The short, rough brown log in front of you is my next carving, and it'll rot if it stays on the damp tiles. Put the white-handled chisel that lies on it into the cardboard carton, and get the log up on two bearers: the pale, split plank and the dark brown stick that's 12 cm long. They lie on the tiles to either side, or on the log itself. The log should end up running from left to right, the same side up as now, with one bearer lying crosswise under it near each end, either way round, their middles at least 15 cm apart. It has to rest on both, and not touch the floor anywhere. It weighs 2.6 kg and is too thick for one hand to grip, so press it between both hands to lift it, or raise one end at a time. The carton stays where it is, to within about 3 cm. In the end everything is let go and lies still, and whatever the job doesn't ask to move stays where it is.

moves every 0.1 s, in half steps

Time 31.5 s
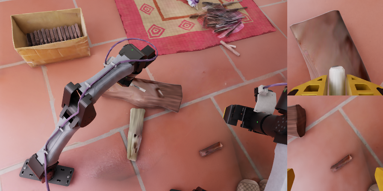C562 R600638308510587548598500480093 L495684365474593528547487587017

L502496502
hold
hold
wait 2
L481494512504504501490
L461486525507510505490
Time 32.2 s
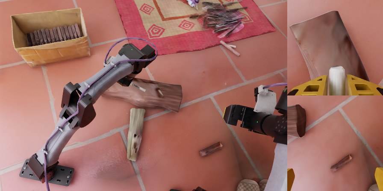C562 R600638308510587548598500480093 L494683365475593528548487587017

L440478540509516509490
L427476558511520511490
L422482566514524514490
L446494553512520515490
L450494553512522517490
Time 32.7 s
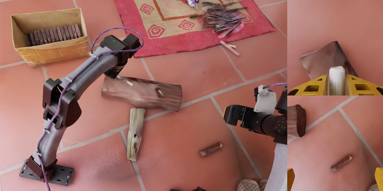C562 R600638308510587548598500480093 L481676371475591533556485582017

L447492557514524516490
L431488561514526518490
L439486556514520516490
L437480562518520516490
L439482562518522516490
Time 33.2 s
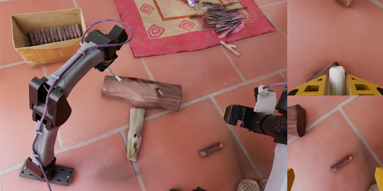C562 R600638308510587548598500480093 L470672378475588540567485573017

L431482563516524518490
L443486558514518516490
L439482562516520516490
L439482562516522516490
L432480565516524518490
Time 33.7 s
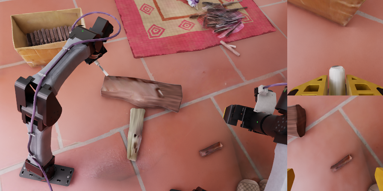C562 R600638308510587548598500480093 L458668386475584547576487564017

L445482557516520514490
L447482559516522512490
L447482561516524512490
L442480566516528512490
L451484559515522510490
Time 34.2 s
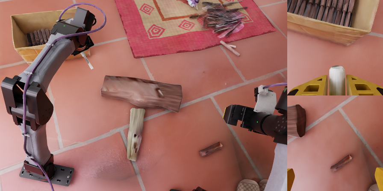C562 R600638308510587548598500480093 L445663393474580554583490555017

L451482559515522510490
L453478562517526510490
L446474569519528510490
L455476562517524508490
L452470565519524508490
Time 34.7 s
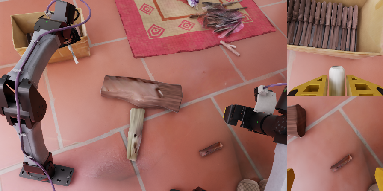C562 R600638308510587548598500480093 L432661399476577559589494545017

L454464570521526507490
L447456579525530509490
L455464574523524507490
L453476576521524509490
L456482582519526510490
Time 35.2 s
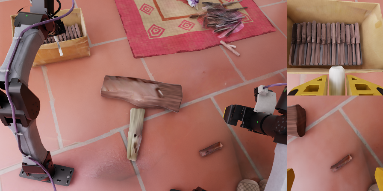C562 R600638308510587548598500480093 L421651405480571567594495534017

L447488591519530510490
L454504582515524508490
L450512581515522510490
L450512585517522510490
L444504596522522511490
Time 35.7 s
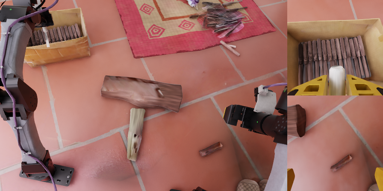C562 R600638308510587548598500480093 L410647413484567573597498524017

L452506585521518509490
L448514585525512509490
L447520589529510508490
L438518603535506510490
L445516594533504508490
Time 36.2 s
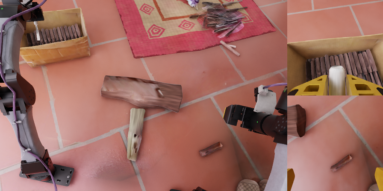C562 R600638308510587548598500480093 L399648422483559579598500521017

L450534587527502507490
L456548582525502505490
L462554579523502503490
L470578564512502500490
L480594551502504500490
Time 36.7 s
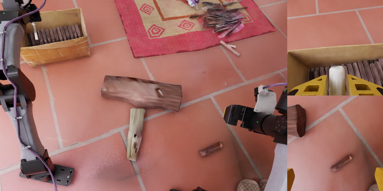C562 R600638308510587548598500480093 L392655429481556581597501523017

L489594542498504498490
L495608537494504497490
L494624533487504496490
L496626531485504496490
L497626527485504496490
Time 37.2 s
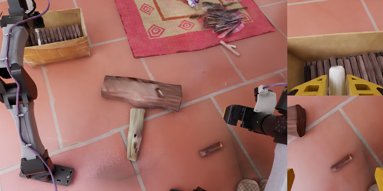C562 R600638308510587548598500480093 L391669431482563575597501523017

L497612523487504496490
L497594523490504497490
L497576523494504497490
L497572523496504497490
L498572518496504497490
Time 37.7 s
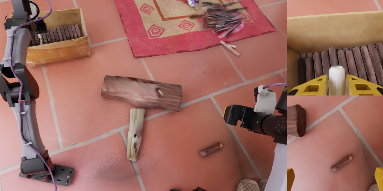C562 R600638308510587548598500480093 L392677430483569571597501523017

L499572520498504498490
L497568521
L499572520498504498490
L499578520496504497490
L499584520496504497490
L498586518494504497490
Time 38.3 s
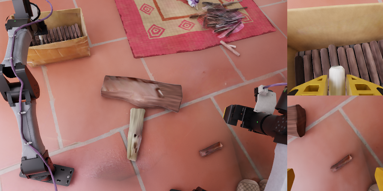C562 R600638308510587548598500480093 L392681430483570569597501523017

L498576518496504497490
L498566518
L499558520
L497552523
L497552523
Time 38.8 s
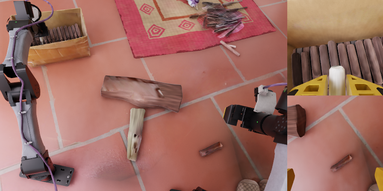C562 R600638308510587548598500480093 L392683430484572568597501523017

L497552523
L498548518
L496528517
L494502515508502501490
L494484513508500503490
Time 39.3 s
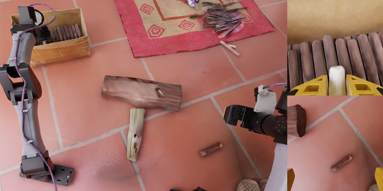C562 R600638308510587548598500480093 L392691432486573567598500521017

L497484508506500503490
L500492502
L500494500
L502496498
L501498496
L501498496
L501498496
hold
L501498496
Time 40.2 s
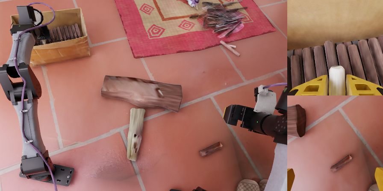C562 R600638308510587548598500480093 L391691433486572568598500521017

L502496498
L502494498
L500492498
L500492498
L500490500
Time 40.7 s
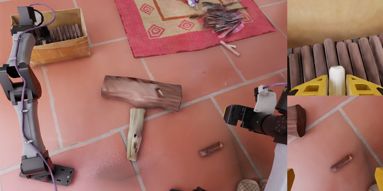C562 R600638308510587548598500480093 L391691432486572568598500521017

L500490500
L500490500
R486508500 L500488500502500500520
R472516500 L500488500502500500520
R449530496504500500500 L500488500502500500515
R437532496508502497500 L500490500
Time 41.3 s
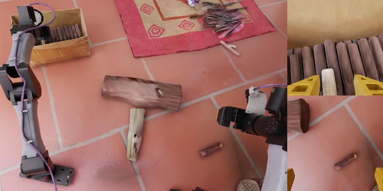C562 R593643307507589545599501483093 L391690432486572568598500521036

R433530496512504497500 L505474493
R436528502514508496500 L508460487
R459520507512510497500 L508464485
R465520508512512497500 L515456472496502499500
R467518510514514496500 L521458461490502497500
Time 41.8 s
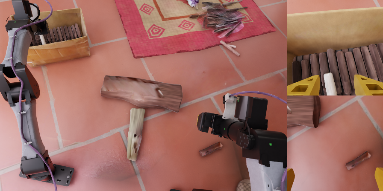C562 R580650306506588547599500486093 L392679431485568572598500521036

R454524506512510497500 L528456452485504496500
R454522506514510498500 L539460445481506496500
R457522507514512498500 L553462437479508495500
R458522505514512498500 L560464432477508495500
R473512507512514499500 L552488445477508495500
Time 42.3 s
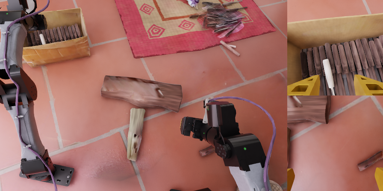C562 R568657305506587549599500488093 L397664423487570570598500518036

R475512507514514498500 L553504443477504491512
R469514508514512498500 L557516436474500487512
R456524505512510499500 L565512427474498483506
R472514505512510499500 L553506443480496486500
R471516508512512499500 L559506444485490480524
